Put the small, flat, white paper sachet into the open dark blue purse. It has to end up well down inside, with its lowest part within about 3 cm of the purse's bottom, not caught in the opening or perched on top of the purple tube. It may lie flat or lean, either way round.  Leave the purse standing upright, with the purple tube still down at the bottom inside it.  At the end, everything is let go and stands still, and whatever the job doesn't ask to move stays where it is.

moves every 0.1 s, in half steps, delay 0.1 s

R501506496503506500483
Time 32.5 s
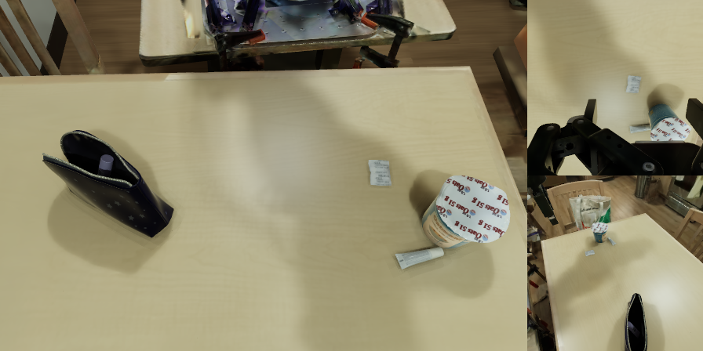C562 R540572349503600491600497505088e516467467

R503514492507514501483
R508532481517532501486
R512546469526546500500
R516558457534558496500
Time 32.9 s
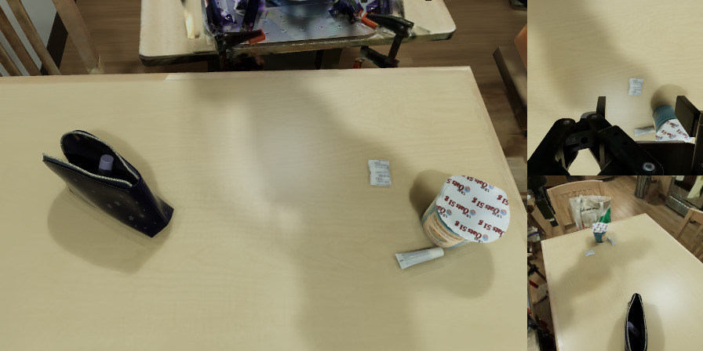C562 R540575349502600493600497497070e517466463

R520566449539566493500
R521572448542568490500
R522574446543570488500
R524574447541570484500
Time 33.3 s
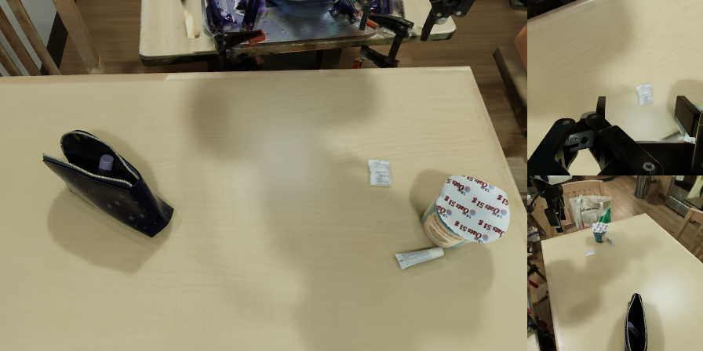C562 R542584345506600507594497466070e520463446

R524572447541570481500
R521570451537570479500
R520570452536570475500
R519570454532570472500
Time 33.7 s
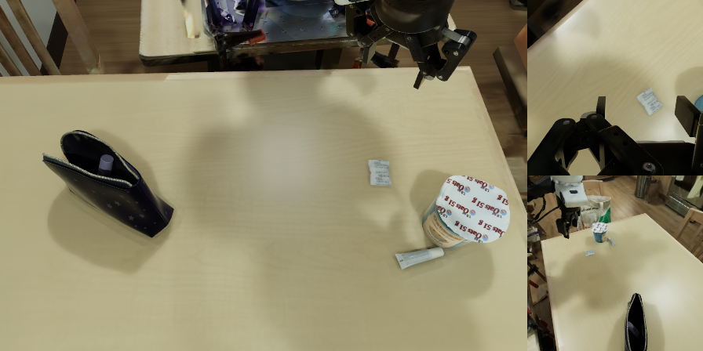C562 R545595339520596519576497435070e521463425

R518570455531570471500
R518572455526570470500
R515572456523570467500
R512576456519570467500
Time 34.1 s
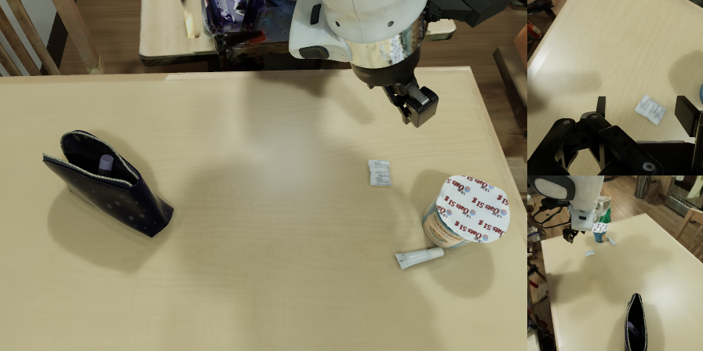C562 R547605335542588522549498413070e520467410

R509578456515570466500
R505576461509564469500
R503574467506560469500
R501572476501548476500
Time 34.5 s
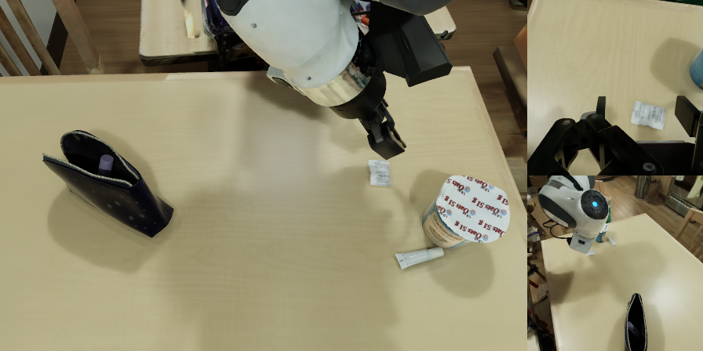C562 R549615331562578510515500401070e517472399

R501572483501538480500
R500560490499522489500
R501550493499512494500
R502530488
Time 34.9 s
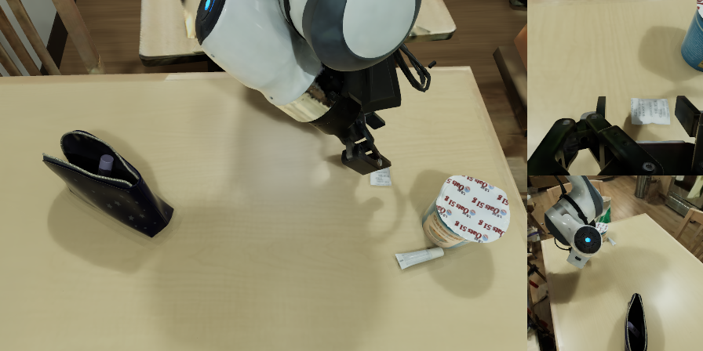C562 R549625330571571499497501400070e515477391

R502514484
R502504481
R501502483
R498502486
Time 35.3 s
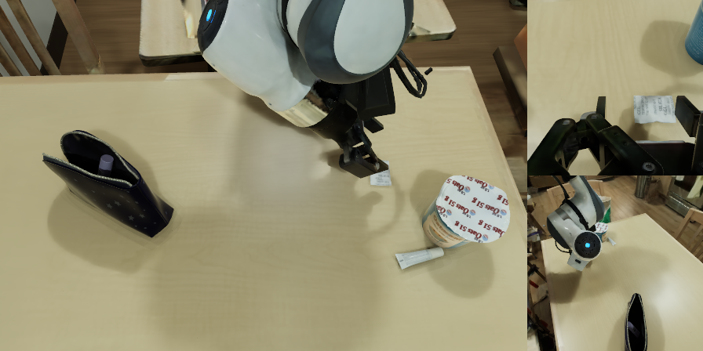C562 R550627330571570499496502400070e514479389

R498502486
R499504489
R498504493
R500504497
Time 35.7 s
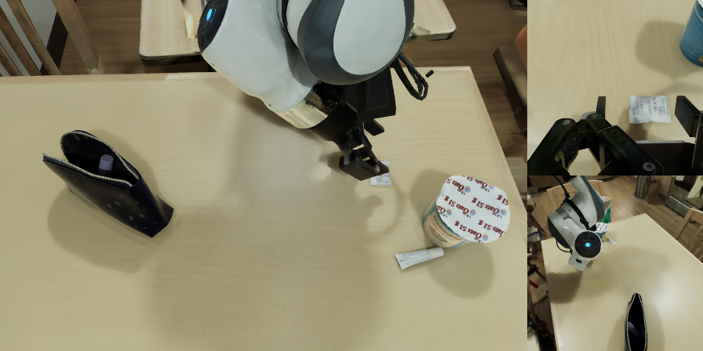C562 R549627328571571497495501400070e514479389

hold
hold
hold
hold
